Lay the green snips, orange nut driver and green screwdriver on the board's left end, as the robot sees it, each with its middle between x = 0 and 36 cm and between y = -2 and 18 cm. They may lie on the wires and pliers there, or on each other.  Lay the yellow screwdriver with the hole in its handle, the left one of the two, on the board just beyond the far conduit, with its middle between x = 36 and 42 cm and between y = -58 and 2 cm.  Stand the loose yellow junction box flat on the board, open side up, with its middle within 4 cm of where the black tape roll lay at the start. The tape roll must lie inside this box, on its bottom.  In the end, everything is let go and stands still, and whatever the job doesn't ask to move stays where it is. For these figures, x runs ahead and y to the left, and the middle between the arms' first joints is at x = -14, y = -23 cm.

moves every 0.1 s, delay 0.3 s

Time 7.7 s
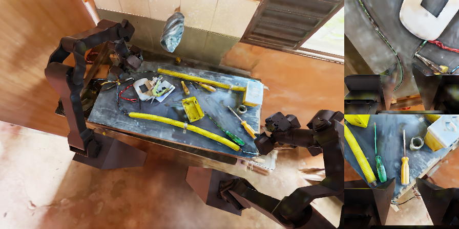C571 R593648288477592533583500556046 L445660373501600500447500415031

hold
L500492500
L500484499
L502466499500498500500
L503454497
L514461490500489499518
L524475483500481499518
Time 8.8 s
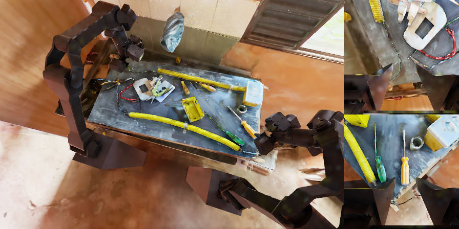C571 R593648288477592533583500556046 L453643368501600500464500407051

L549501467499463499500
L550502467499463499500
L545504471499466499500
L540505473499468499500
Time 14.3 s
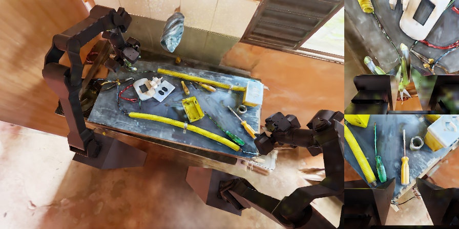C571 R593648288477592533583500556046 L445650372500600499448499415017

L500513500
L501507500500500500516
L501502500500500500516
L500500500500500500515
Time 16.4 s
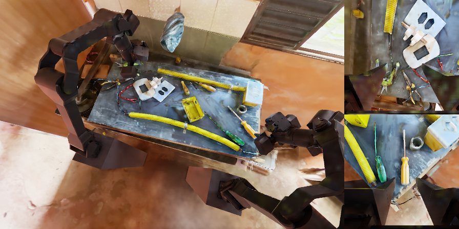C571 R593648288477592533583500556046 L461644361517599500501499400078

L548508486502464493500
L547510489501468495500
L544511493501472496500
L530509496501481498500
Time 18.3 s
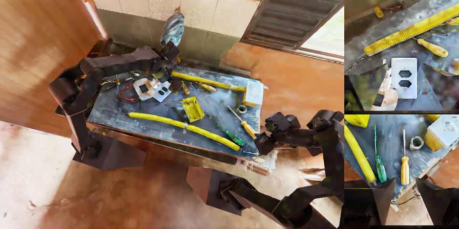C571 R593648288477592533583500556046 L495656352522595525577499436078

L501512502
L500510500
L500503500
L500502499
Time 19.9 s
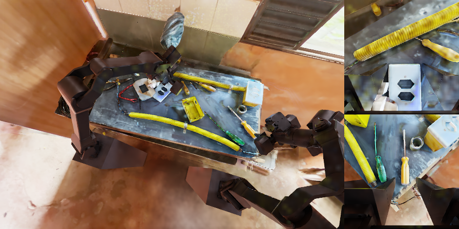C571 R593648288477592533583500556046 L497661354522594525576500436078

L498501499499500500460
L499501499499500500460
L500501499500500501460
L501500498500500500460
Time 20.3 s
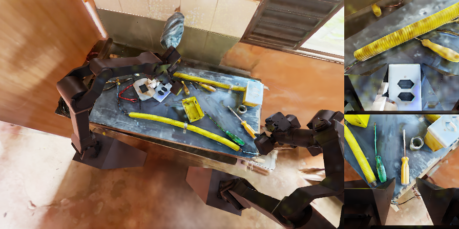C571 R593648288477592533583500556046 L497661355522594526577500436075

L501498499501496498460
L500496501503493497460
L500493502505490496490
L500491501507488495490
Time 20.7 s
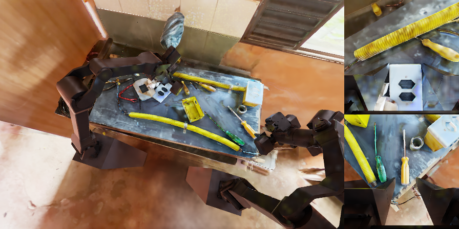C571 R593648288477592533583500556046 L497661354522594526577500436070

L500490501507490498490
L500489503507494502490
L500490503506499509490
L500492502505501513490
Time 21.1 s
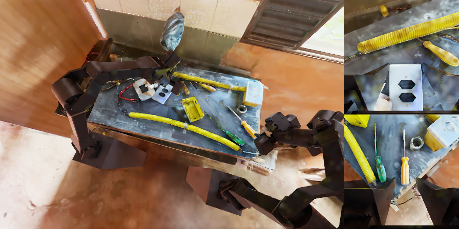C571 R593648288477592533583500556046 L496661353522592534585499447070

L501493501504503513490
L500494500504505513490
L500494500504506512490
L499494500505506512490
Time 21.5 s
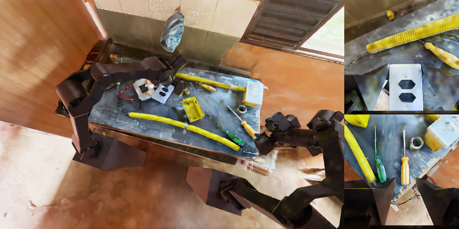C571 R593648288477592533583500556046 L496659353509591540585514449070

L500493501505506510490
L500492501505506509490
L500494502503503505490
L501495502
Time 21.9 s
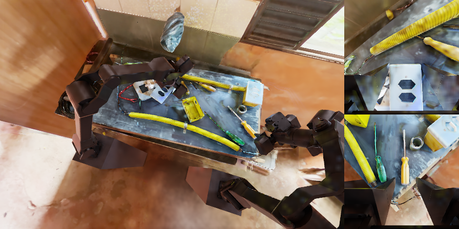C571 R593648288477592533583500556046 L496658353497590544576530443070

L501496502
L501496502
L501496501
L501496501
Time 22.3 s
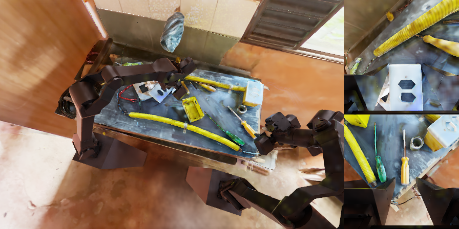C571 R593648288477592533583500556046 L496657353493588546571537440070

L501498501
L500498501
hold
hold
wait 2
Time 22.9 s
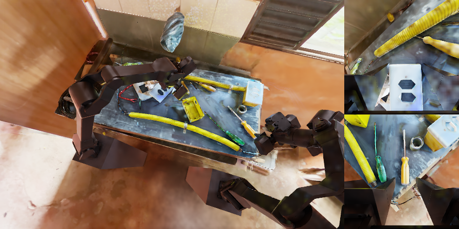C571 R593648288477592533583500556046 L496656353493588546571537440070

L500502501498501496490
L502504499496502492490
L502507499493503489490
L503507499492504488490
L502508499494504492490
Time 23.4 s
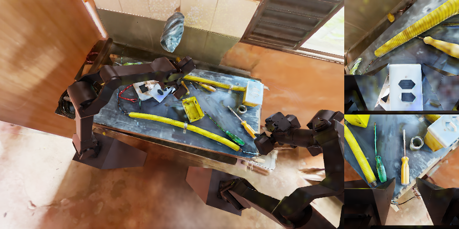C571 R593648288477592533583500556046 L496657353496589546573534440070

L501506500496503495490
L501503499498502498514
L500501500499500499512
L500501500500500500511
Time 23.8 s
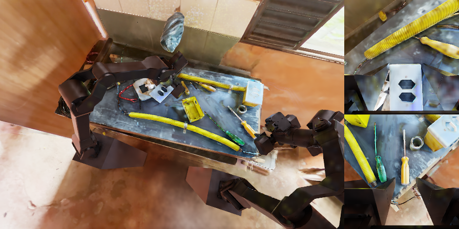C571 R593648288477592533583500556046 L496660353510592537574518435070

hold
L500492496
L498484493
L495473489499500500500
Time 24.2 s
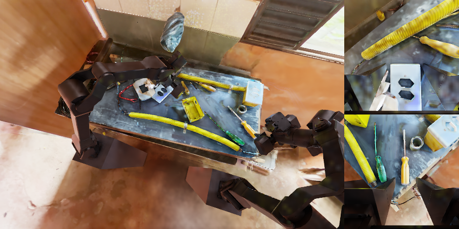C571 R593648288477592533583500556046 L497660353512593536573516434080

L491467488498500500500
L476469488489505502478
L461474490480509504478
L449483494478511507489
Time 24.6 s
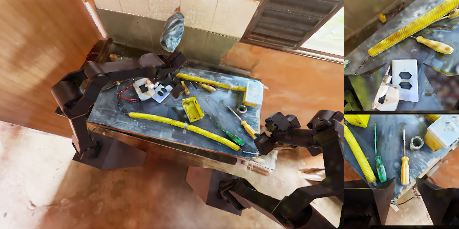C571 R593648288477592533583500556046 L495653350511593535573516433079

L445491493480511511510
L459497497487509509500
L474499498492506506500
L489500499496503503500
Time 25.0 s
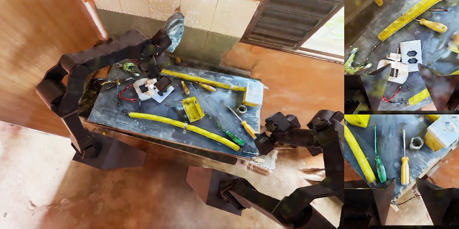C571 R593648288477592533583500556046 L479643347508599510565503424059

L497500499
hold
hold
hold
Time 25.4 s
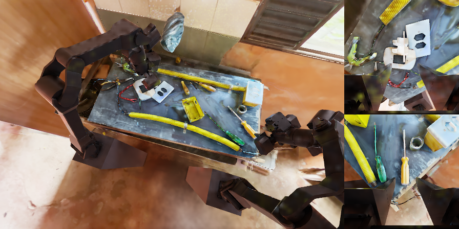C571 R593648288477592533583500556046 L470642346500600499559499420058

L504504505501499500505
L507508511502499501505
L508516516
L508521517502499501500
L506523511
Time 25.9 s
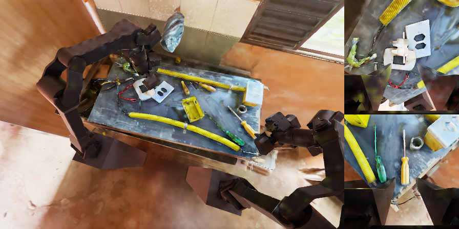C571 R593648288477592533583500556046 L471643347500600500559499419060

L502521505
L500517501
L500512501
L500506500
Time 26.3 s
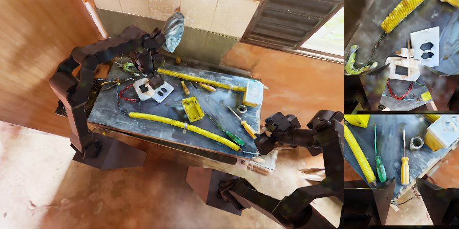C571 R593648288477592533583500556046 L473651352499600502560502420062

L500502501
L500500500500500501460
L500499501500500500460
L500499501500500500460
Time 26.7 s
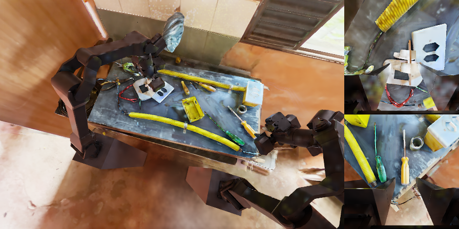C571 R593648288477592533583500556046 L473655352499600502560502420062

L500499501500500500460
L500500500500500500460
L500500500500500500460
L500499501501496497490
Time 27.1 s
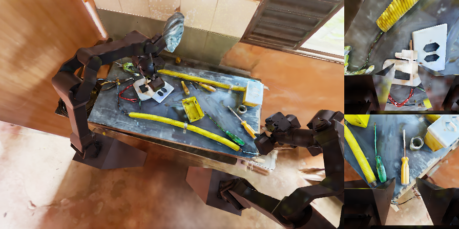C571 R593648288477592533583500556046 L473655352499600502560502420043

L500497501503492494490
L501498502504487491490
L503500503506484490490
L503501504507482490490
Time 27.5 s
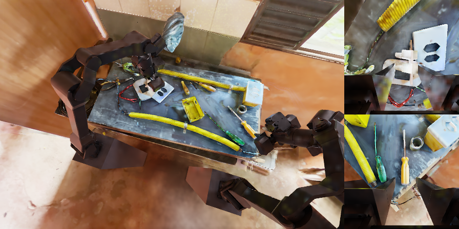C571 R593648288477592533583500556046 L473655352501600503562502422043

L503501504507481491490
L504500504507482491490
L503501504508482492490
L502503503509484493490
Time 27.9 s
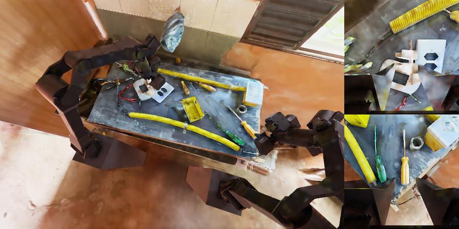C571 R593648288477592533583500556046 L474655354512598513578499438043

L502504503510487493490
L501505502510491495490
L501505500509494496490
L501503500505497498490
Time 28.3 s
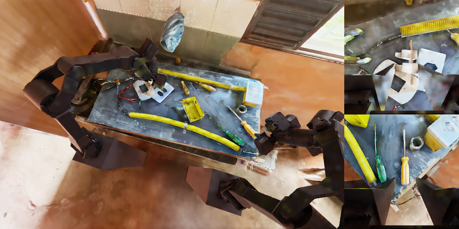C571 R593648288477592533583500556046 L475657355517595528591496458043

hold
hold
hold
hold
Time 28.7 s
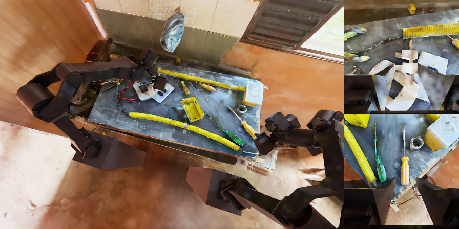C571 R593648288477592533583500556046 L475658355519591538593496464043

L499499501
L496500503
L498500502
hold
L501500500500500500518
L500500499500500500518
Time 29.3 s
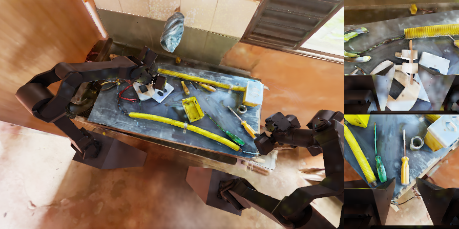C571 R593648288477592533583500556046 L474658356518591538593496465043

L499501500500500500517
hold
L499494497
L497486493
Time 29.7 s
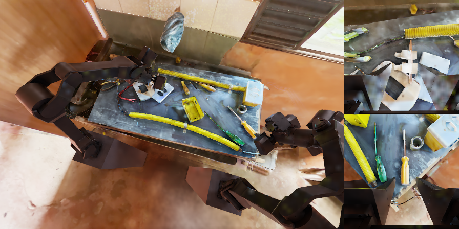C571 R593648288477592533583500556046 L474658356518591538593496464060

L498476490500501500500
L498472488499502500500
L513481491497508502520
L528492494495513504520
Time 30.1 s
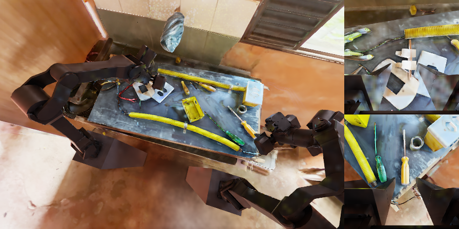C571 R593648288477592533583500556046 L474655354518591538593496464059

L541499495493518507510
L546501495492521508500
L536501497494516506500
L523500499496510504500
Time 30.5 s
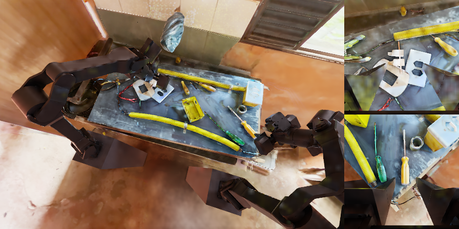C571 R593648288477592533583500556046 L481648351519593531588498453081

L509501501498504502500
L503500501
hold
hold
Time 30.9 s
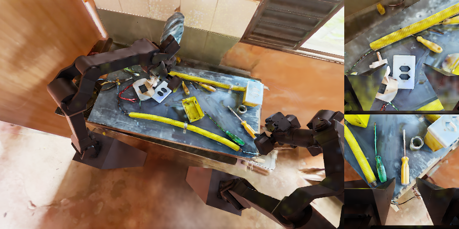C571 R593648288477592533583500556046 L493649350517597520578499437080

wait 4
L501507501
L503514502
L504522504
L504523505
L503520504
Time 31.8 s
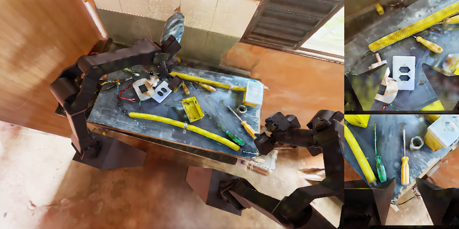C571 R593648288477592533583500556046 L494651351517597519577499436080

L502517503
L502513503
L502510501
L501506501
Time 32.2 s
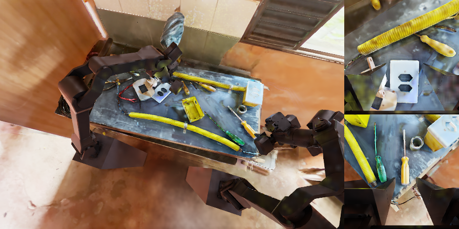C571 R593648288477592533583500556046 L495659352517597519577499436080

L500503500
hold
hold
hold
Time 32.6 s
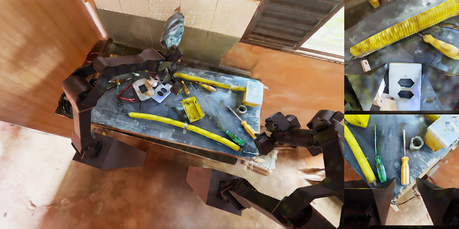C571 R593648288477592533583500556046 L496662353517597519577499436080

L500500499500501500460
L499500499500501500460
L500500500500500500460
L500501500500500500460
L500497501502496498460
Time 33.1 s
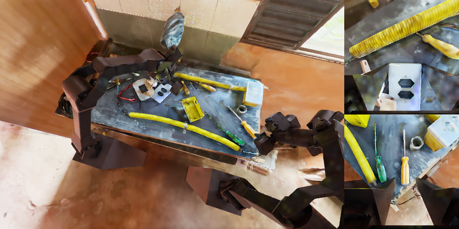C571 R593648288477592533583500556046 L496662353517597519577499436071

L501494501503493497460
L501492502505490496490
L500490502507488495490
L500491502508491498490
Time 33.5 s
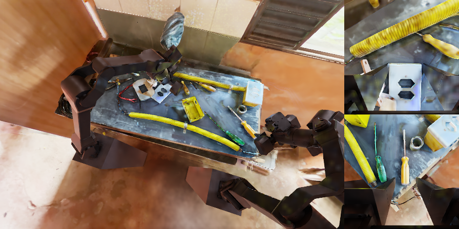C571 R593648288477592533583500556046 L496662353518596521578499438070

L500493501506494502490
L500495500504498509490
L500496500504501513490
L500497500504504515490
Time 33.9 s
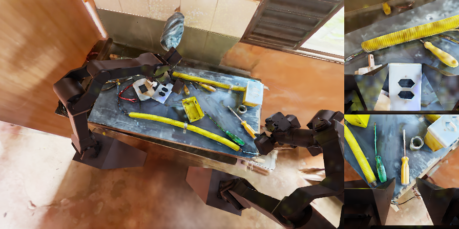C571 R593648288477592533583500556046 L496659353517593532586501449070

L500497500503506514490
L499495501504506513490
L499495501504507512490
L498495502504507510490
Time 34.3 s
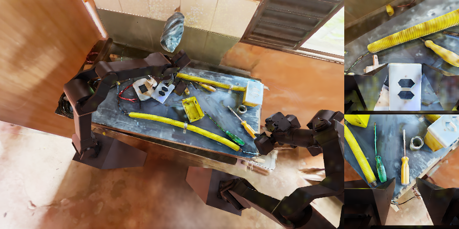C571 R593648288477592533583500556046 L496658353502593536583518447070

L496495504504506508490
L497496504503503504490
L500498502
hold
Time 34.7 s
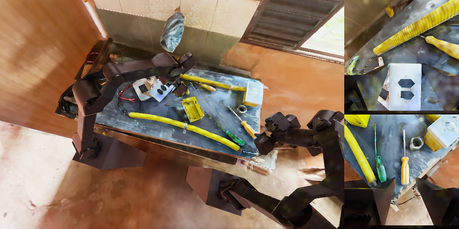C571 R593648288477592533583500556046 L495656354491591540573533441070

hold
hold
L497499503
L493500506
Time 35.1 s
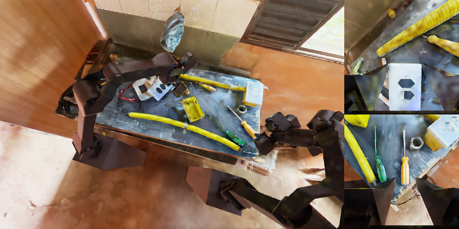C571 R593648288477592533583500556046 L494656354490590542571536440070

L491501508501501501490
L492501508
L495502504
L498503502
L499502500
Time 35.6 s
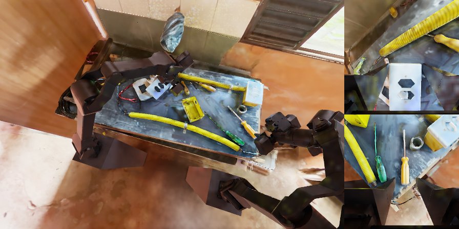C571 R593648288477592533583500556046 L492656357489590542571537440070

hold
L500500500500500500514
L499501500500500500510
L500500500500500500509
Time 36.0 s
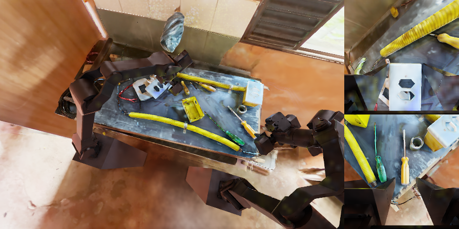C571 R593648288477592533583500556046 L491657357489590543570537440070

hold
hold
hold
hold
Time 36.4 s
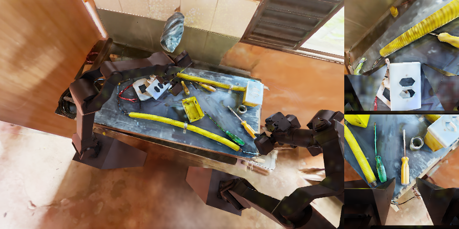C571 R593648288477592533583500556046 L491657357489590543570537440078

R498508505 L501493497
R496516509501501501500 L502486493
R494527512 L500474487500500499500
R492533513 L499464483500500497500
R493526511 L483456482500498487508
